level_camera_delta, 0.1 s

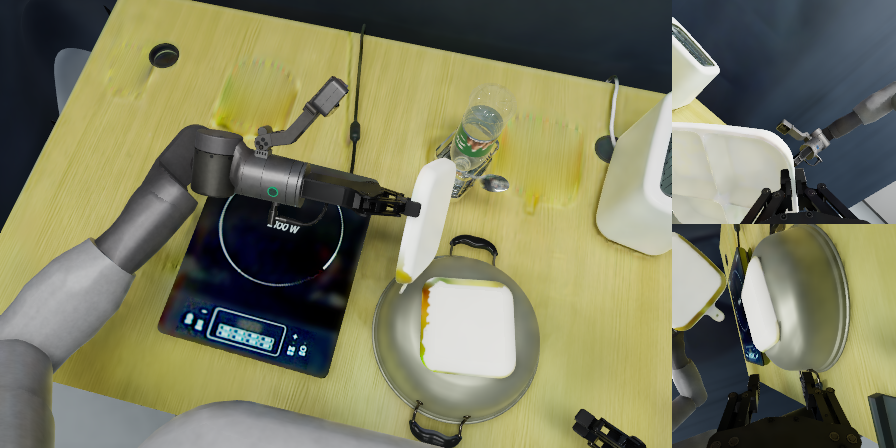R 335 755 -1, -67 38 64, 28 93 -26, 40. L 97 593 247, 97 -1 -23, -15 -79 -60, 4. Camera 884, 0 93 36, 100 0 0

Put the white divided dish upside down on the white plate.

R500500500500500500499 L532498483484499490496
